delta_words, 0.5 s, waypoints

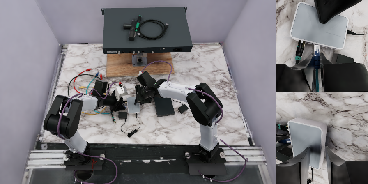R 6 933 455, -42 87 26, 91 37 20, 30. L -83 941 432, 80 57 19, 36 -20 -91, 13. Camera 965, 0 87 49, 100 0 0

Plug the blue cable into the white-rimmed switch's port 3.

R down 4 near 3 tipnear 1 tipright 1 close 1 L right 6 up 11 near 3 tipaway 11 cw 1 tipleft 2 close 13
